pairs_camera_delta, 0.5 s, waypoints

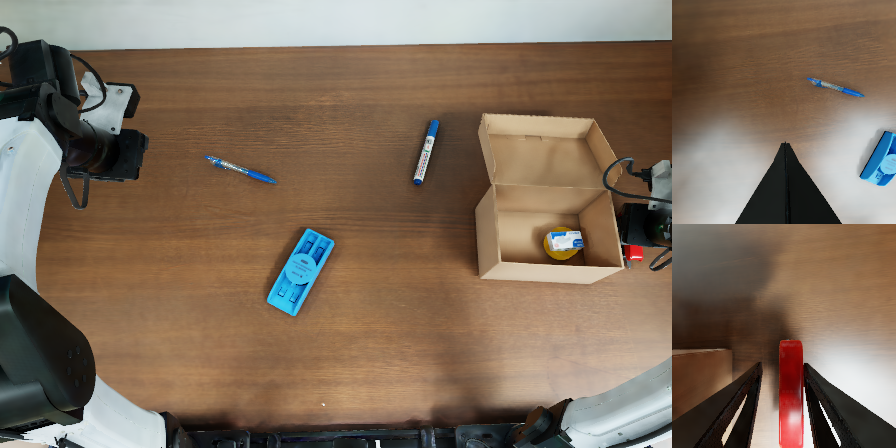R 506 -4 820, -1 -10 99, 100 8 2, 43. L -308 -91 704, 3 4 100, 100 8 -3, 0. Camera 791, 1 -35 -94

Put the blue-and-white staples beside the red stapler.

R: position x=-13 y=-47 z=-123 rotation rx=-2.4 ry=+5.6 rz=+22.0 grip=+1 | L: rotation rx=+0.1 ry=+0.0 rz=-0.1
